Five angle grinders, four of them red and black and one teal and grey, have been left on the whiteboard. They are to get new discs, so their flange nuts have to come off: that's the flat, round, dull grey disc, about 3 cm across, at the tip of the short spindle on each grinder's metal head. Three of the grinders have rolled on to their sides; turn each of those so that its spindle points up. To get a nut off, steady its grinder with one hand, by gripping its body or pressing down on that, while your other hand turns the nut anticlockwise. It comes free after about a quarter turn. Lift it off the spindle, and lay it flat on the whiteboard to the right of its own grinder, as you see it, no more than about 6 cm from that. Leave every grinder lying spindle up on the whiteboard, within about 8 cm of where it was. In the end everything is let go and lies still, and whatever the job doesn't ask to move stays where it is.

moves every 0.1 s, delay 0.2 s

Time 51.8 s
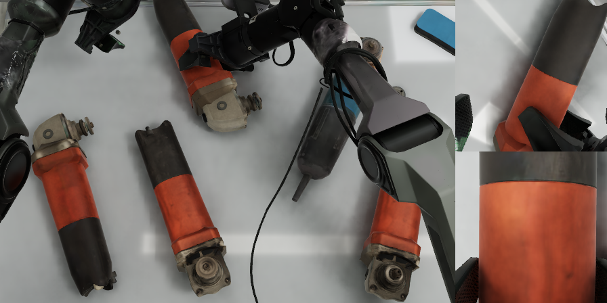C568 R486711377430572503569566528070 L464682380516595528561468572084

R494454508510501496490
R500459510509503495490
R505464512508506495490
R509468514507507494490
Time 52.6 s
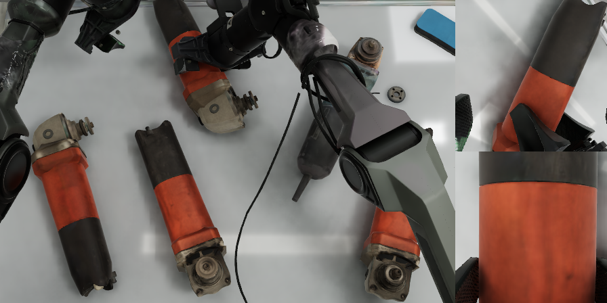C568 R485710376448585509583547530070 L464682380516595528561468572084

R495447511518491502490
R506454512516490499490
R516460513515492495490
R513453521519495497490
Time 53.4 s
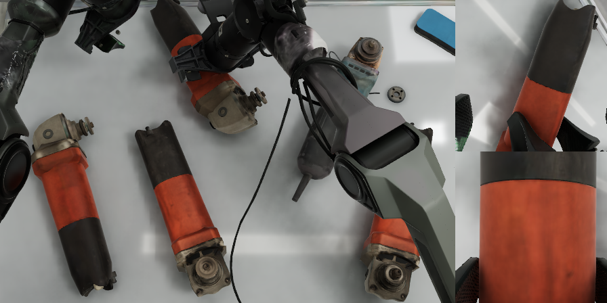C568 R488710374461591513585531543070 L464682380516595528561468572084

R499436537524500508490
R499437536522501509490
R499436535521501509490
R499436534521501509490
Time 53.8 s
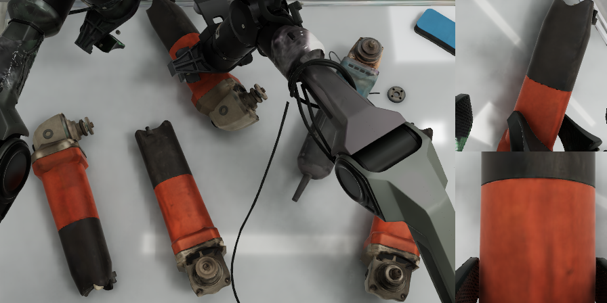C568 R487709375462591518584526547070 L464682380516595528561468572084

R499436534520501509490
R506450523517500503490
R511464509513499497490
R506465501510499498490
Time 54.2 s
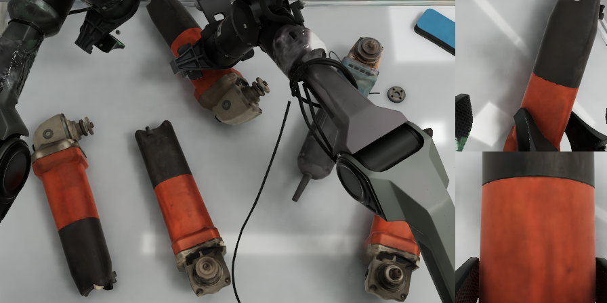C568 R489709378462590522583523550070 L464682380516595528561468572084

R508474490504497493490
R508484482500496489490
R506483484500495487490
R505482486500495486490
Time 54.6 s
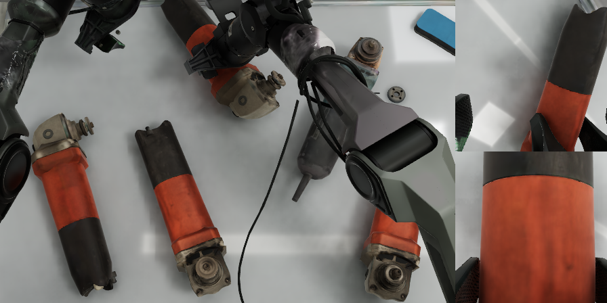C568 R495709379470592526584513553070 L464682380516595528561468572084

R498476496505497490490
R493470506511498494490
R492471508514498495490
R492471507514498495490
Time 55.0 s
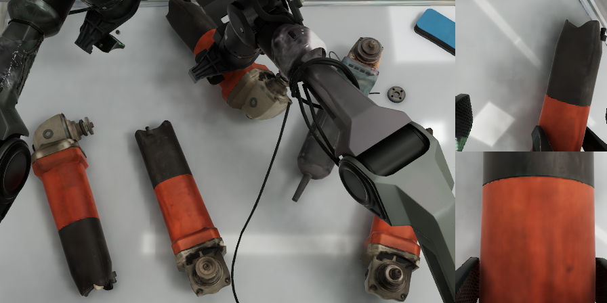C568 R498708377483595525581499559070 L464682380516595528561468572084

R494473505514498494490
R496473502513498493490
R498474499512500492490
R501476497511501491490
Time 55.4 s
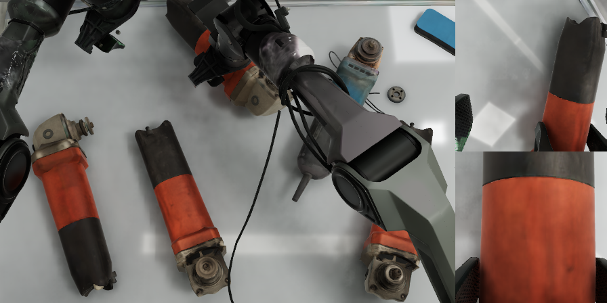C568 R499708378491594534578486561070 L464682380516595528561468572084

R500481495510502491490
R499485494509502490490
R497491493509502490490
R497496491508502489490
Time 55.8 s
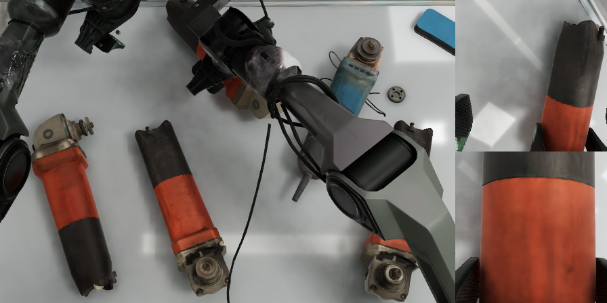C568 R499708377500592540575473561070 L464682380516595528561468572084

R497503490507502489490
R496508489506501488490
R494509486504500490490
R491509482502499491490
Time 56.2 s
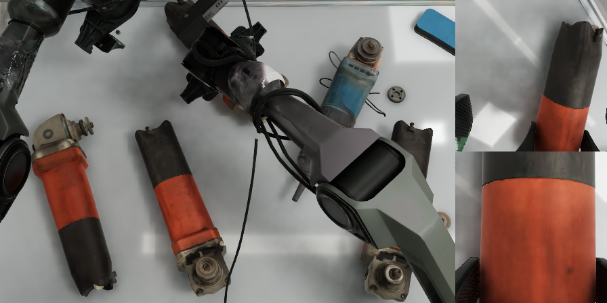C568 R498708376508588547574463557070 L464682380516595528561468572084

R493507483500499493490
R492506481499499494507
R491506479499500495500
R491507476498500495514
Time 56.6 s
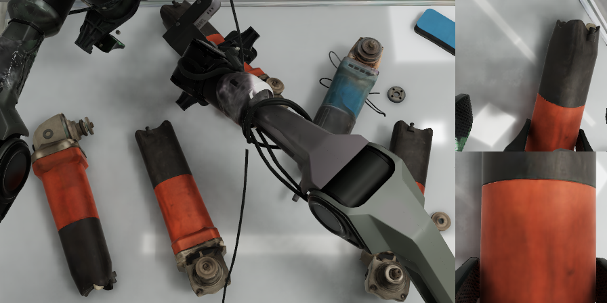C568 R497709375511586550571458556070 L464682380516595528561468572084

R491507475498500495507
R495513476496500494500
R503534477493502491505
R508545477491503490507
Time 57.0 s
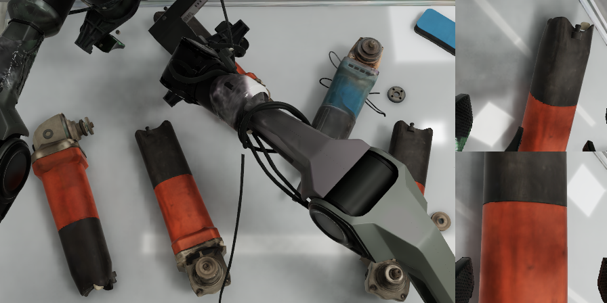C568 R491699374506583556571457556078 L464682380516595528561468572084

R507545477491503489505
R507546477491503489500
R509546477491503489500
R513550478490504488500
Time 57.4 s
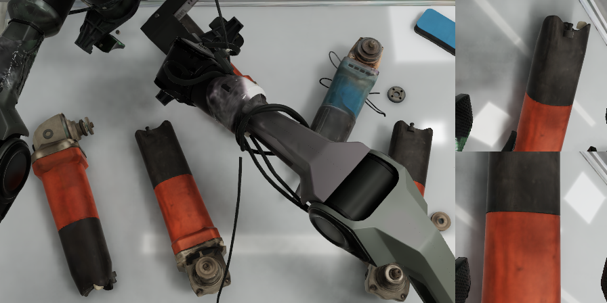C568 R489696373504582557571458556084 L464682380516595528561468572084

R515551479490504488500
R515551479490504488500
R515551479490504488500
R513546481491504489500
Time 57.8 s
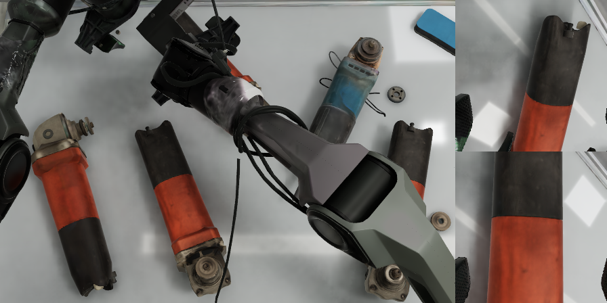C568 R488696373503582558571458556084 L464682380516595528561468572084

R510534486493502492500
R506517493496501496500
R503504498
R502504498
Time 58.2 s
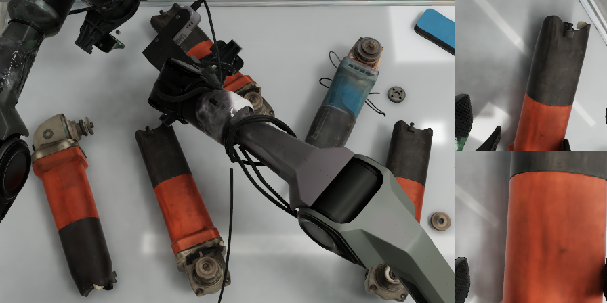C568 R491707368513585551569455557084 L464682380516595528561468572084

R501503499
R501503499
R501503499
R501503499
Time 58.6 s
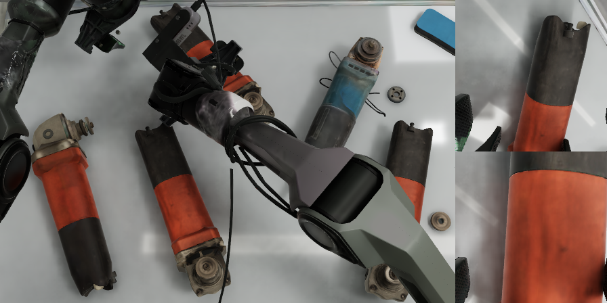C568 R491707368513585551568455557085 L464682380516595528561468572084

R501502499
R501502499
R500502499
R500502499
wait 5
R504497503500500500512
R509492507500500500512
R506482501501501501506 L503503500
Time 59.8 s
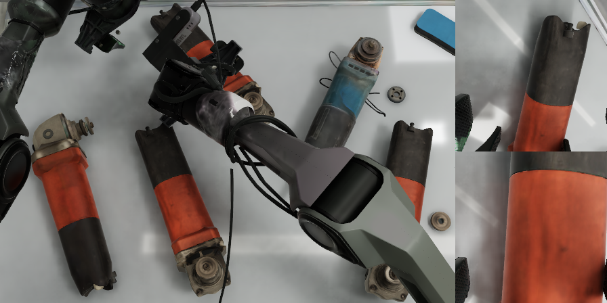C568 R491707368513585551568455557087 L464682380516595528561468572084

R502469496502503502500 L506506501499502500500
R501458492504507506500 L509509501499504500500
R499452489505510510500 L513513501499506500500
R504455489504514512500 L518516500499507500500
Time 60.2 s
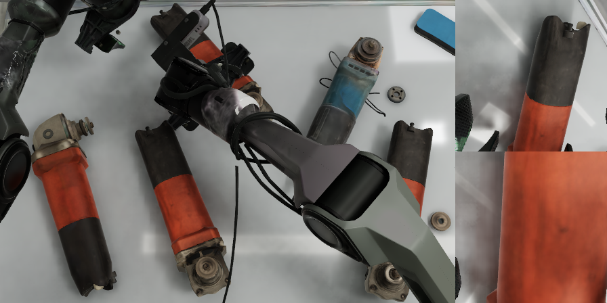C568 R494708366515587547570457557096 L464682381517595528562468572084

R509459490504517513500 L522518500499507500500
R513463491503520514491 L524518500500507500500
R515465492503521514491 L525519499500508500500
R515466494503521514482 L525519499500508500500
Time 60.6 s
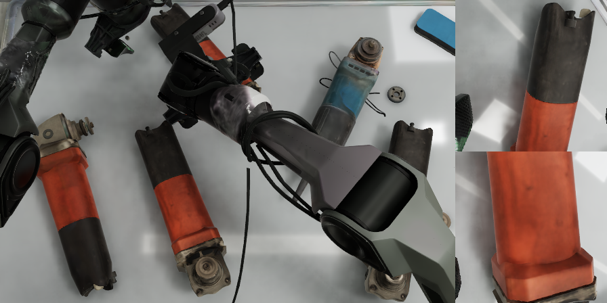C568 R497699361513588545582465545094 L468687380518595525566470569084

R516467495503521514486 L525520498500508500500
R516470496502522514479 L525520497499507500500
R515472495502521513485 L524519497500507500500
R510477499503515510492 L518514498500505500500
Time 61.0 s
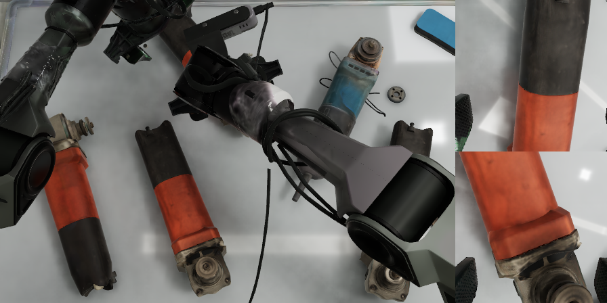C568 R502693356512590541594477524072 L475692380519595524571470564084

R508481498503514509490 L516512499500505500500
R507483497503514509490 L514513498500504500500
R506483498502513509495 L514512498500504500500
R504484499503512508500 L513510499500504500500
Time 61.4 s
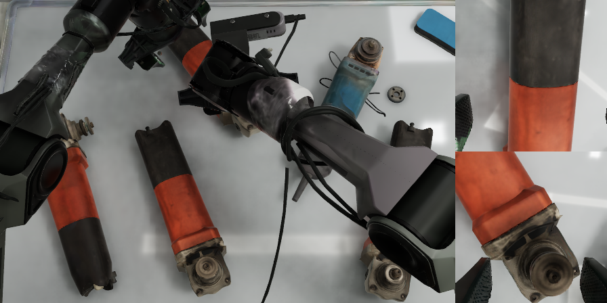C568 R506691353511592537599486506054 L480696379520595523574470561084

R503485500503512508500 L510509498499503500500
R502487500503512508500 L508508498
R501486501504510508500 L507506499
R501487502504509508500 L507504500
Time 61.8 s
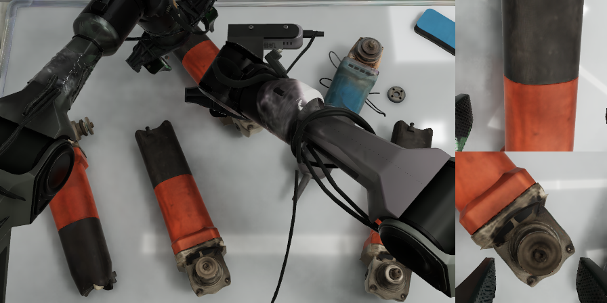C568 R508691349511594533599491492051 L482698379521595522575470559084

R500488503504510509500 L506503500
R498487505504507507500 L506502500
R497486507505504505500 L505502500
R497484509505500504500 L505502500
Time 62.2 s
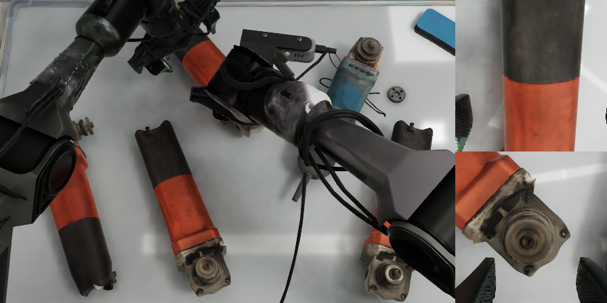C568 R510692347510595531598496480051 L483699378521595522575470559084

R497484509505499503500 L504502500
R497484509506499503500 L502502500
R497484509506499502500
R497486508505499502500
